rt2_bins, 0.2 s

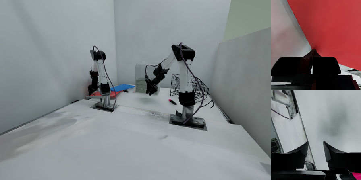R 193 -3 94, -24 66 -71, 82 -25 -51, 56. L 151 613 19, -3 29 -96, -6 -96 -29, 0. Camera -700 -224 399, 89 34 -29, 36 -93 0

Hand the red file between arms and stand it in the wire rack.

0 128 147 125 131 144 116 95 128 128 128 128 128 128 255
